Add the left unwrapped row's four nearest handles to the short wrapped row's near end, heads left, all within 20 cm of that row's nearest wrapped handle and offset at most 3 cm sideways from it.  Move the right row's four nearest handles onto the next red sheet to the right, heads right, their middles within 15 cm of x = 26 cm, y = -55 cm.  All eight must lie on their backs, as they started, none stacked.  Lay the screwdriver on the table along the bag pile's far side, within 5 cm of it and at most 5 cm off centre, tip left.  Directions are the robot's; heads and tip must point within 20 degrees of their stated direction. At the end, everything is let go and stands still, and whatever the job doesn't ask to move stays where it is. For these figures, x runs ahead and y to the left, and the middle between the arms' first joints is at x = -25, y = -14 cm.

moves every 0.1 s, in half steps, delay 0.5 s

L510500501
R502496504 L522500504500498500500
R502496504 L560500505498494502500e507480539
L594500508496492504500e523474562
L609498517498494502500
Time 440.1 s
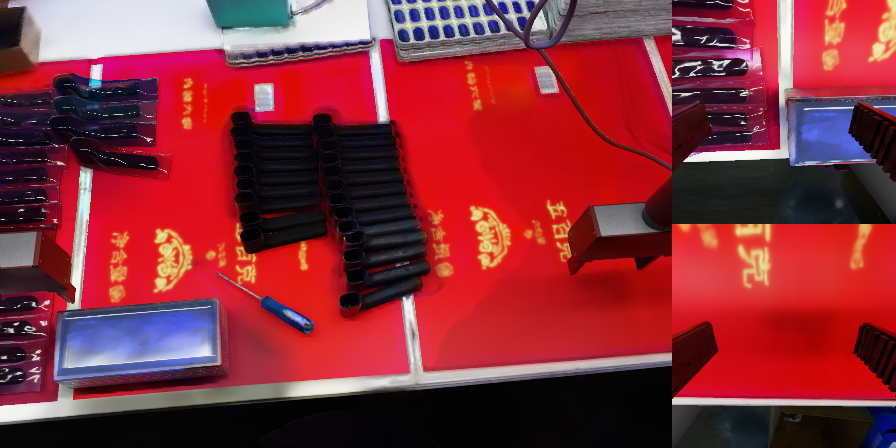C566 R597729329499600500600501508092e643704271 L397714312502600502600498506093e356697256

L620498524500494500500
L623498541500494500500e567474580
L622498555500492500500e563458584
L617500568500492500500
L620504575500492498500
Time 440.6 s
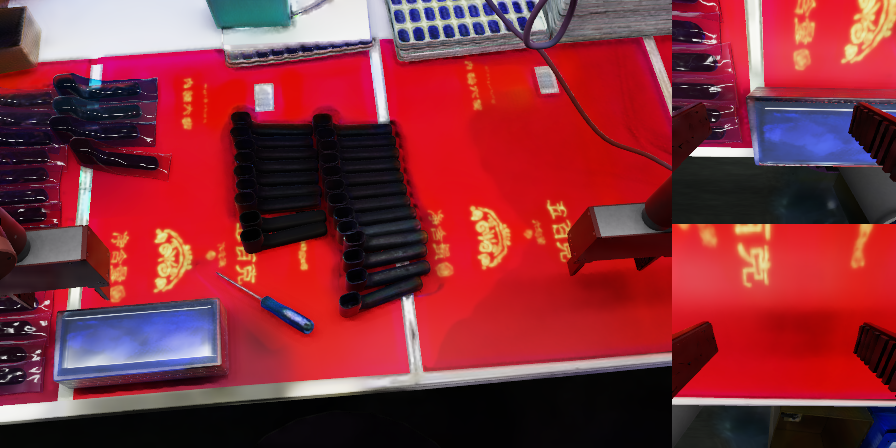C566 R597729329499600500600501508092e643704270 L412714313500600501599500511093e361694265

L617512568500492498500
L617520564500492500500e584464551
L589516544500494500500e559470535
L558510527500496498500
L529506513
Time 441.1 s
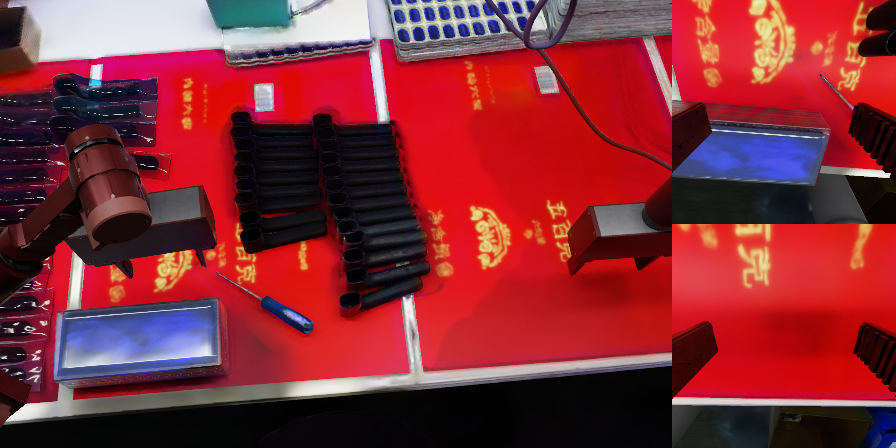C566 R597729329499600500600501508092e643704271 L443715326499600500598501518093e380688284

L508502505
hold
hold
hold
hold
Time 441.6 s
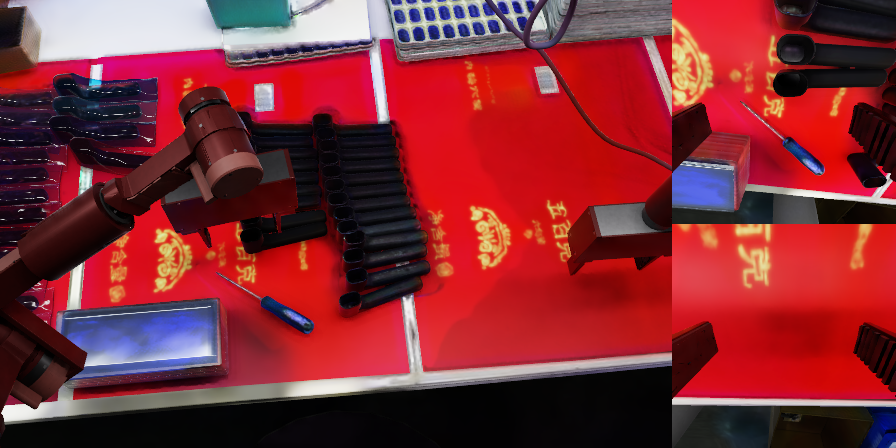C566 R597729329499600501600501508092e643704271 L466719338500600500597500523093e397682294

L500502504500498500463
L501504506500498500463
L501518510500498500484
Re525480508 L503530514
Re531476511 L501540508
R504498500498500498500 L500548502
L500544500
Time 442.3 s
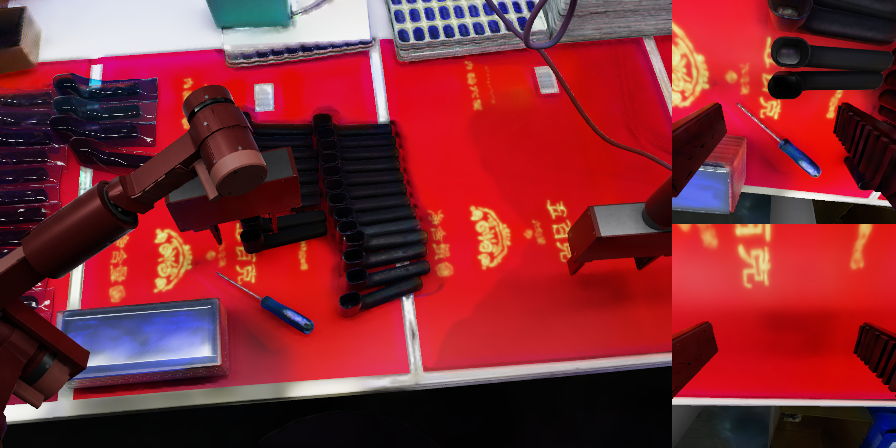C566 R597729329499600501600501508092e643704271 L466719339500600500597500524066e398682294

L498538500
R500494500e531472511 L500522500
R500488500e533468515 L500510500
R502472500 L500504500500498500464
R500462498500498500500 L500502500500498500464
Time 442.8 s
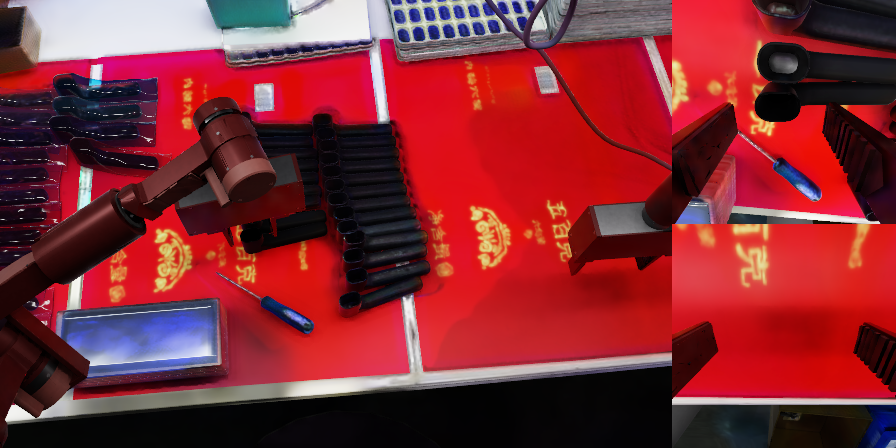C566 R597729329500600500600500508092e646702272 L467728341500600500597500525057e398685292

R484472497500482500500 L500500500500500500485
R468484495500468500500e513470531 L500500500500500500489
R439494491500440500500e508466545 L500498500500500500489
R419500487498414498500 L500494500500500500489
R401500483498398498500 L500474498
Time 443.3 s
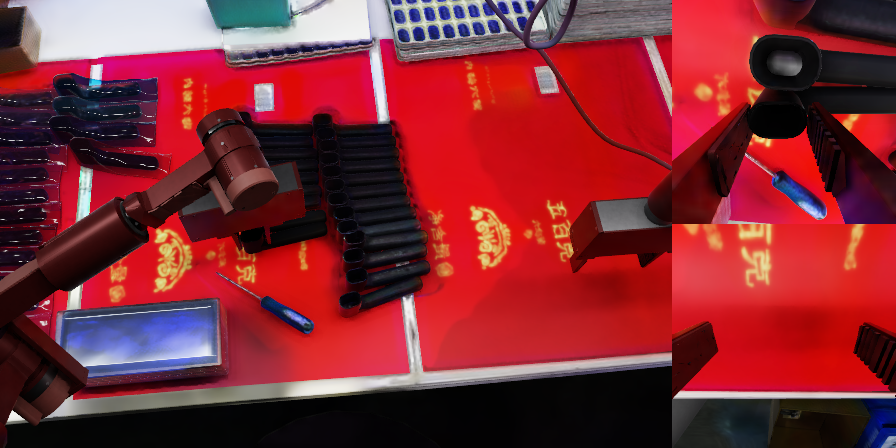C566 R597725329500600500600500508092e649698275 L467732341500600500597500525033e398686291

R393498481500390500500 L500454496
R391498481500390500500e450474568 L480442494500502500490
R389500480500390500500e442472569 L458436492
R393500481500390500500 L424458493500506500490
R391500479500388498500 L396478493500508500490
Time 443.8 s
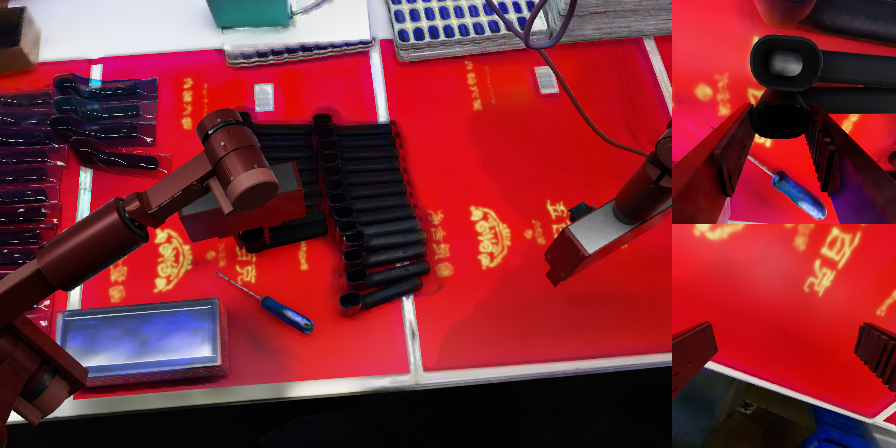C566 R582722327500600500580500559092e647693286 L467732341500600500597500525032e397686291

R391498483500390498500 L383492506500508500490
R393498485500390498500e402488544 L382498520500508500490
R393500487500388498500e397494533 L378500544500506500490
R391502485498390498500 L376500562500506500490
R393502489500392498500 L373504571502506500490
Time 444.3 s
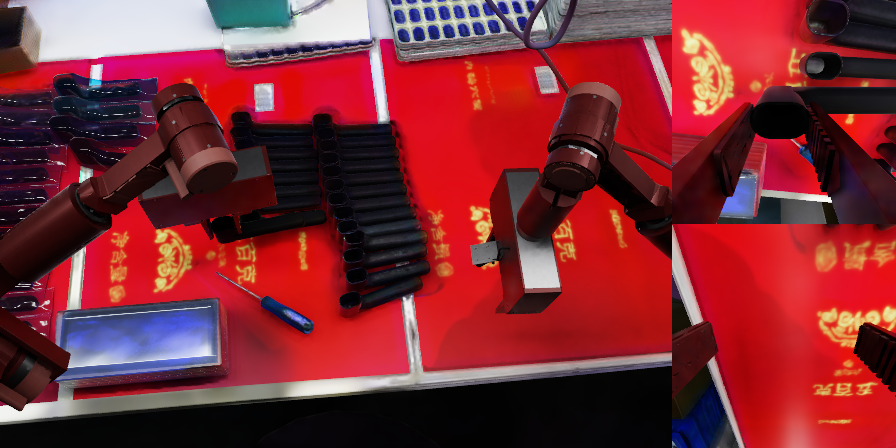C566 R553722322499600500486500599092e630688302 L455719339500600500598500522032e390682292

R398502491500394498500e406478520 L377510572500506500490
R414504493500412498500e413496505 L388522561500506500490
R430506492500432498500 L402532546500504500490
R460504497500460498500 L438526523
R486502501500482498500e475516488 L473514510500500502490
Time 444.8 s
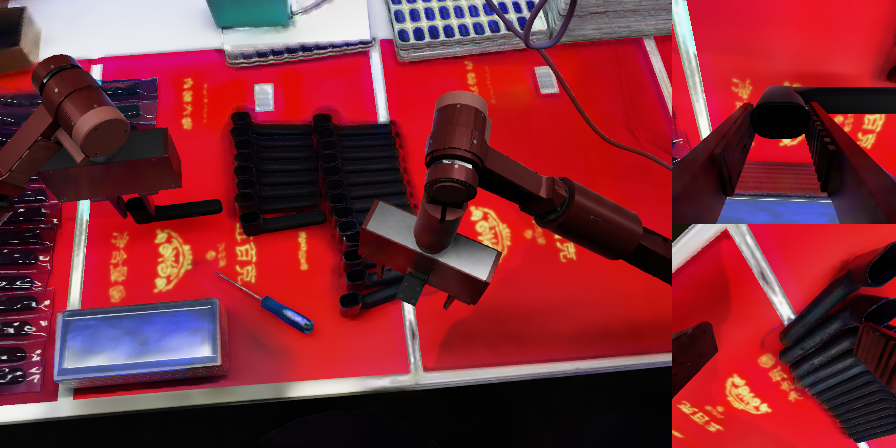C566 R523721318499600500406499534092e606683313 L423719349499600500599501513032e370679286

R498502500500494498500e485524485 L494506503
R502504500
R506502503
R506502503
R506504503
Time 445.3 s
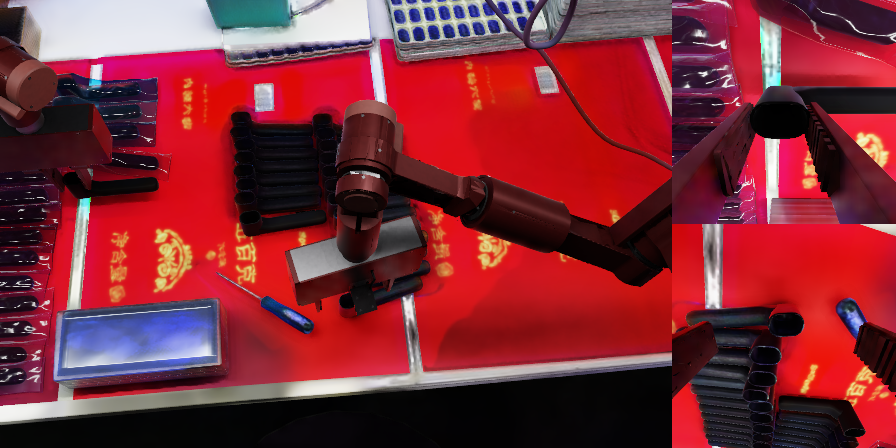C566 R504722316499600500405499468092e589679316 L399725361499600500600501510032e362675284

R506504503
R504502500
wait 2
R502504500498498500464 L500504500
R502508500498498500464 L500508500
R502524498500498500485e494538473 L500520500500502498490
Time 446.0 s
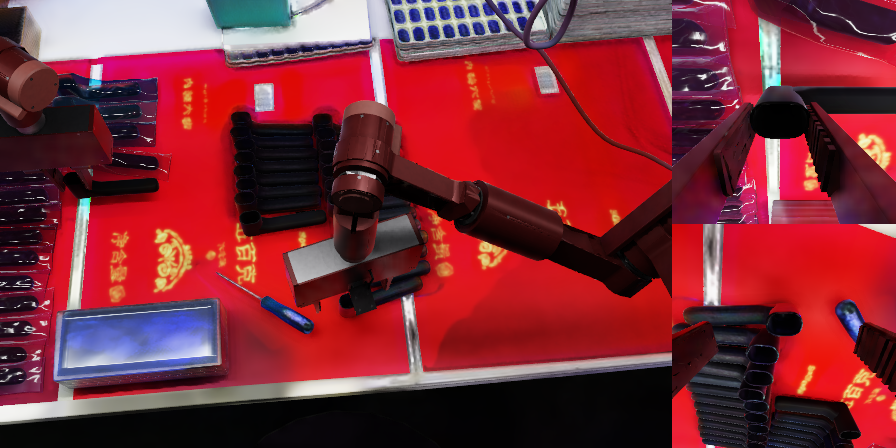C566 R503722316500600500406500467092e587682315 L399725361499600500600501509032e362675284

R502538496500496500500e493552461 L500532500
R501544494 L500532500
R500544498 L500526500
R502528500e495536469 L500514500
R500514498e487536467 L500504500
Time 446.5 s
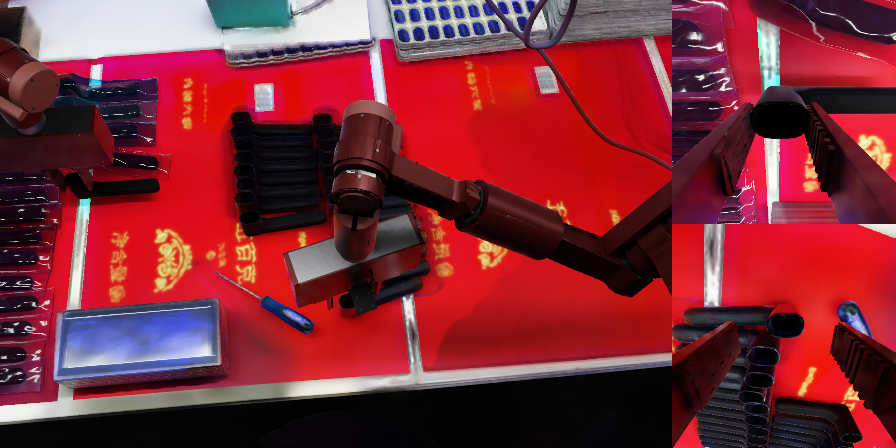C566 R504723317500600500406500466060e587683314 L400726362500600500600500508032e362676284

R500508496498500500462 L500502500502500500525
R498502496498498500462 L500502500502500500525
R500500500500500500484 L500500500500500500510
R500500500500500500489
R500500500500500500489
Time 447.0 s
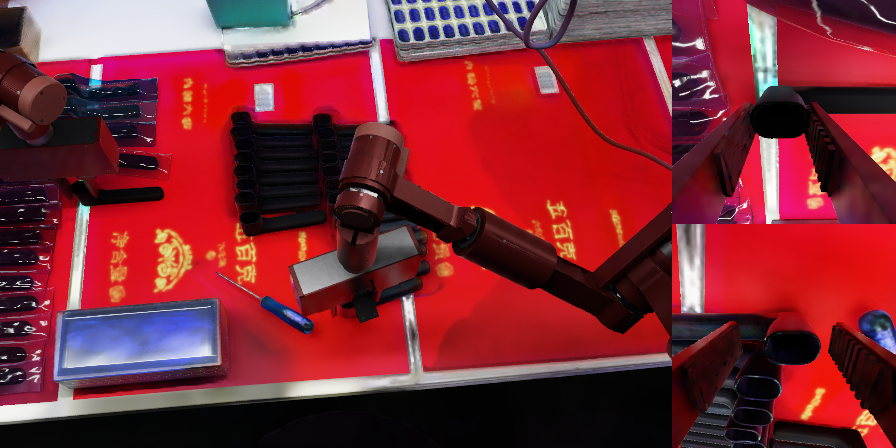C566 R504733316500600499406500465058e587692307 L399732362500600500600500508032e362678282

R500500500500500500489
hold
L500498500
R500498500 L500482500
R500494500e489514485 L500468500
R502474498e483508488 L502456500
R501456494 L506448499
R510442497500510500490 L518460496500498500500
R522438498500520500490 L529478492500496500500
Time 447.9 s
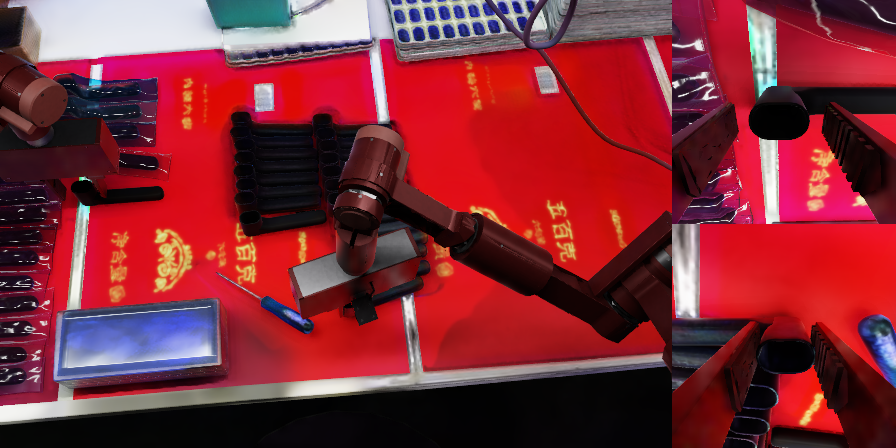C566 R504733316500600499406500465032e586694305 L399732362500600500600500508056e362678282

R548458502502546500490 L547492486500494500500
R572478504502570500490 L562498481500492500500
R592494508500588500490 L568500476500492500500
R605500511500602500490 L573500470500494500500
R613502516498606500490e580524477 L573500468500494500500
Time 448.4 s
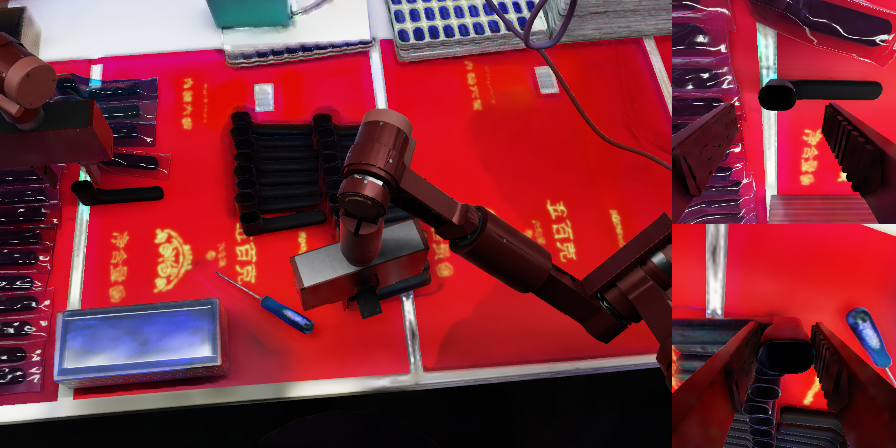C566 R506723315501600499405500470032e584694304 L401722361499600501600501510056e362675285

R613502520498608500490e601504493 L573500466500492500500
R614500534500606498490 L575500466500492500500
R613500544500606498490 L575502468500492500500
R612502556500608500490 L575502472500492500500
R611500566500608500490 L574500476500492500500
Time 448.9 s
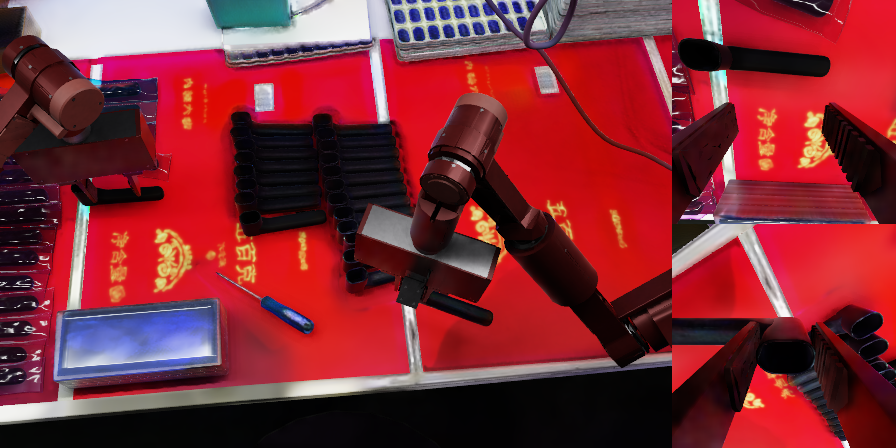C566 R528719317500600499411500546032e593701298 L418721355500600500599500517056e369678287

R606500569500606498490e569484492 L571498486500494500500
R604502571500606498490e565480496 L571500492500494500500
R608500574500606500490 L572500498500492500500
R610500572500606500490 L572500502500492500500
R601508561500600500490 L568500504500492498500e559502511
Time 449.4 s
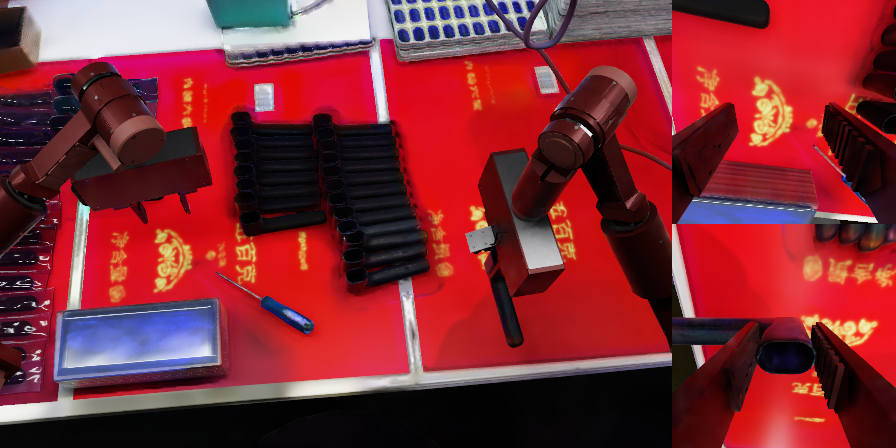C566 R557718329499600499494501600032e615702294 L438721347500600501597500526056e379682289

R596516552500596500490e543488490 L566500506500492498500e557502511
R573528536500572500490e543490488 L550502504
R554534525500548498490 L538502501500496500500
R527526510498526498490 L522502502
R510514503500510500490 L510502501
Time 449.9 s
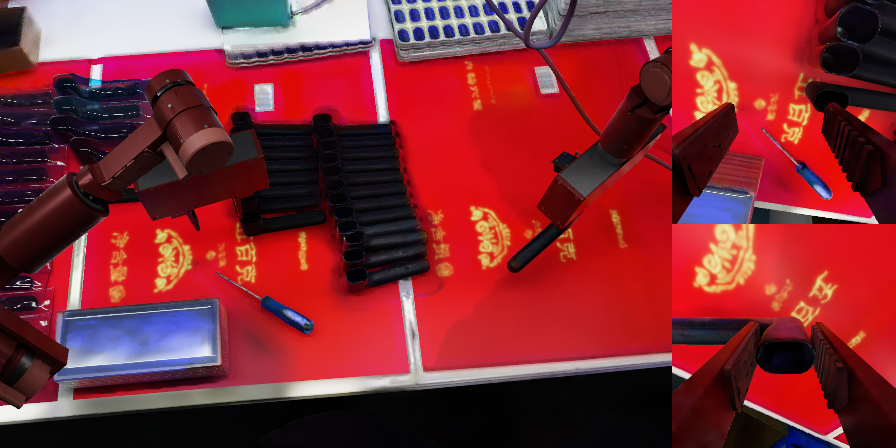C566 R585719348500600499582501557032e627699291 L457721346500600500595500533056e392682293

R502506500e514494497
R502502500e514492501
hold
hold
hold
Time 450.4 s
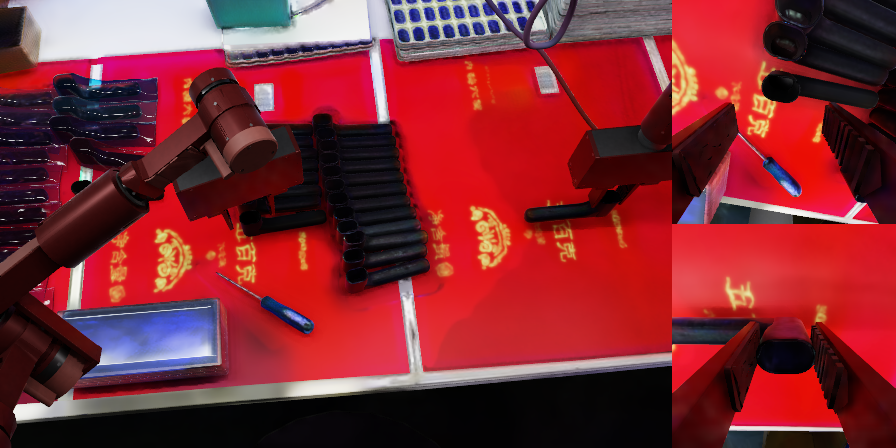C566 R600726355501600499600499510032e633699288 L467722346500600500593500537056e402682295

R498502500 L498504502500506500500
R498506500 L496508506500514500500
R500520498 L493522509500522502500
R500530498e517500487 L491536511500530502500
R498530498e519498490 L494542505498518500500
R502524500 L496542502498504500500
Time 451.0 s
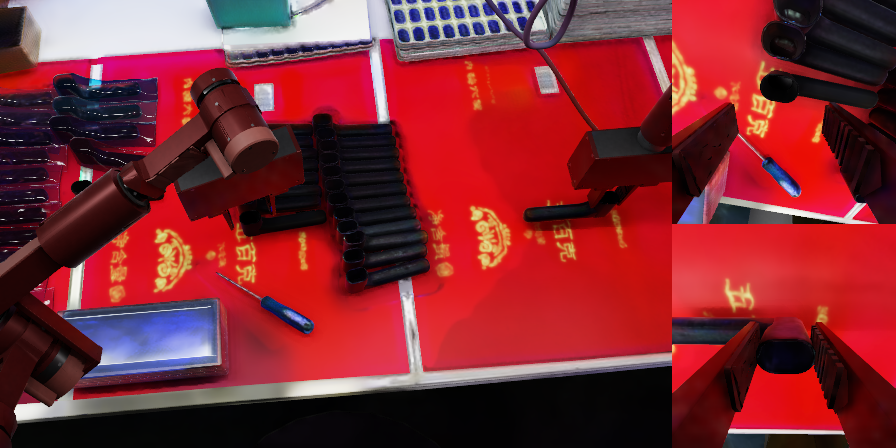C566 R600726355500600499600500509032e635699287 L467722346500600500593500536056e402682295

R500514500 L500528500
R500506498 L500514500
R500502500500498500525 L500506500500500500464
R500500500500498500525 L500502500500500500464
R500500500500500500510 L500500500500500500485
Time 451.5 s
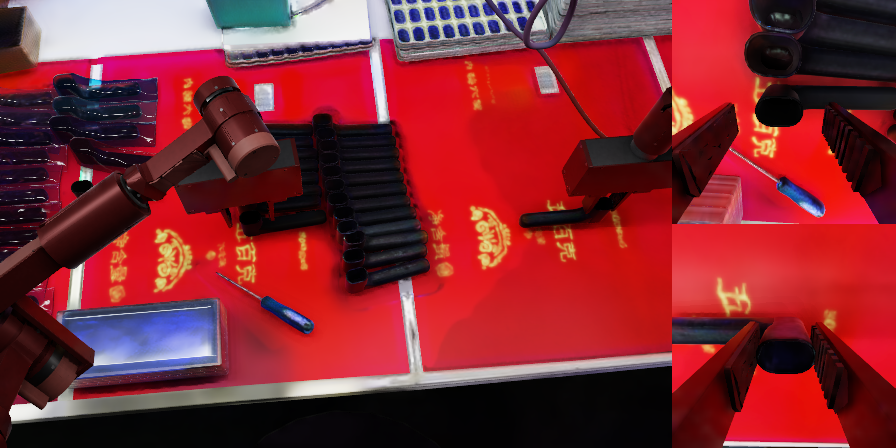C566 R600732355500600500600500509032e637699286 L466729348500600500598500519056e400682294

L500500500500502500489
L500500500500502500489
L500500500502500500489
hold
R500498500
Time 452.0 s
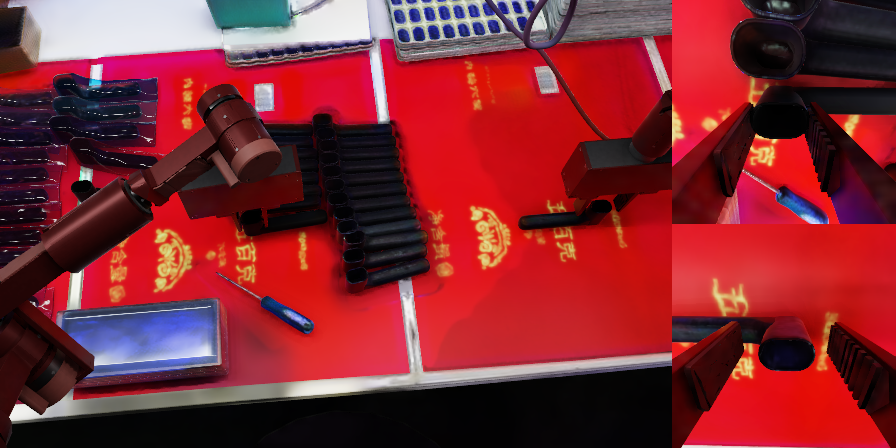C566 R600733355500600500600500510056e638699285 L466732348500600500598500519032e400684293

R500484500e515484509 L500498500
R500468500e517478517 L500494500
R498454500500496500500 L500472498
R492448499500492500500 L500454496
R469462491500468500500 L492442495
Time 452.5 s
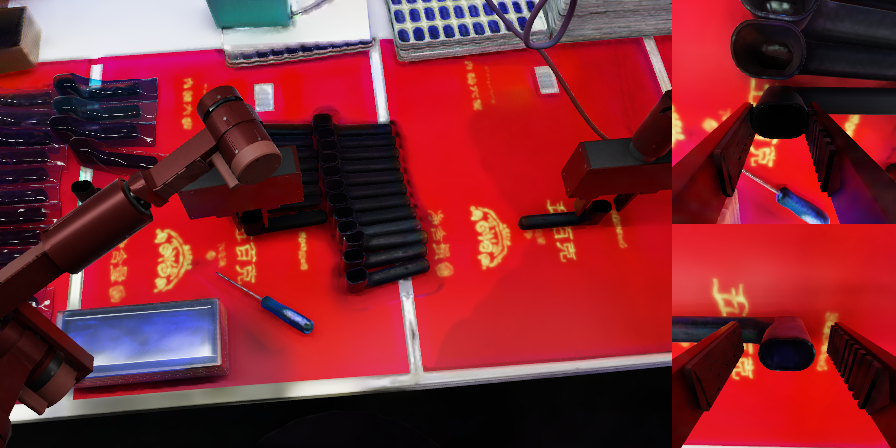C566 R600733355500600500600500510056e638699285 L466732348500600500598500518032e400684293

R449478482500448500500e504480520 L485438493
R422490469500424500500e500482522 L462456495500502500490
R405498462500406500500 L444478495
R398500453500398500500 L426490494500502500490
R398498449500396500500 L420498495500504500490
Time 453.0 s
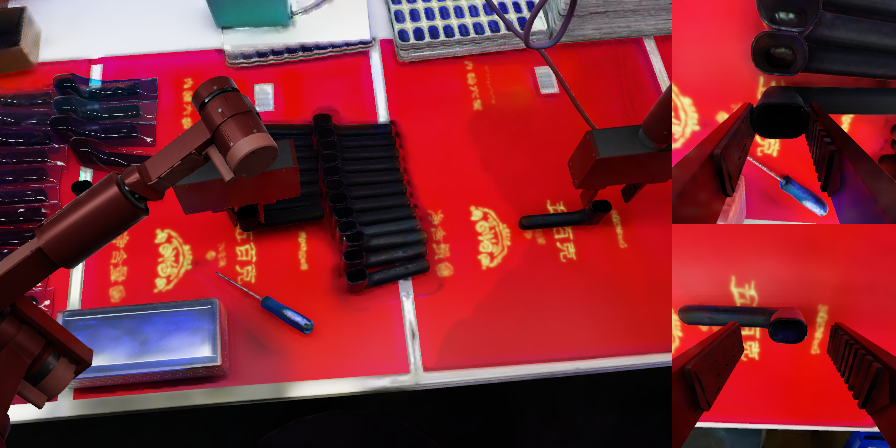C566 R599723355500600500599500516056e639695290 L465726348499600500598501519032e399682294

R394498447500396502500 L416500499
R392498447500394502500 L416500501500502500490
R394498449500394500500 L415500507500504500490
R394498453500394500500 L416500515
R391500461500394500500 L416500519500502500490
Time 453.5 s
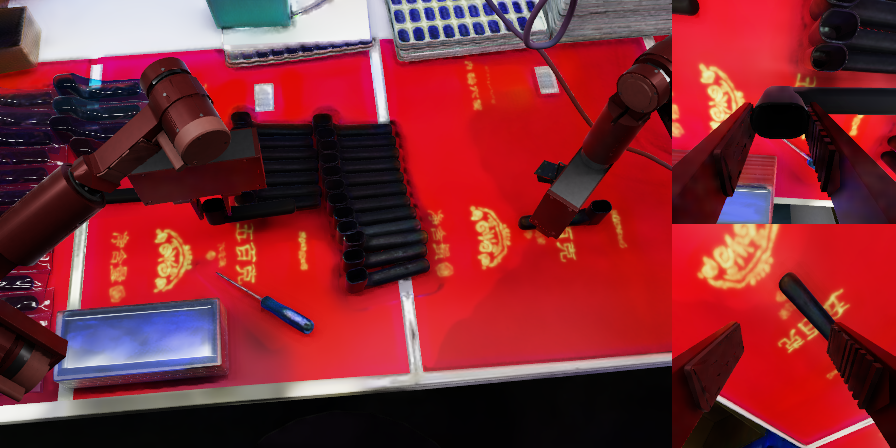C566 R576722344501600499556500583056e635691296 L452718346499600500599501516032e390680294

R392500469502396500500 L416500521500504500490
R390498476500396502500 L414500523
R391498485500396500500e405486528 L414498523500502500490
R395498489502398500500e402494518 L420506519
R393500487500402502500 L422514515502502500490
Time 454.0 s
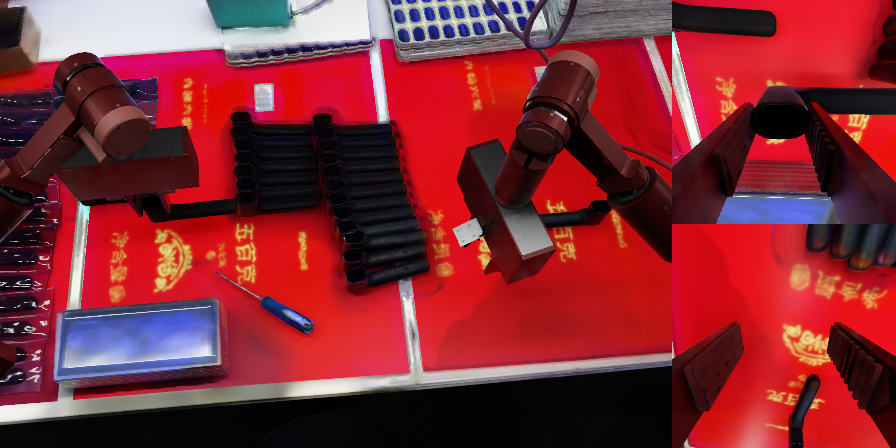C566 R548722331500600499458501591056e622688305 L430718348499600500599501513032e375680288

R416502491500422500500 L439524511
R434502494500440500500e436498500 L453534506500502500490
R462502497500464500500e451520486 L476526502
R480502494500486500500 L492514501
R494500499 L498506502
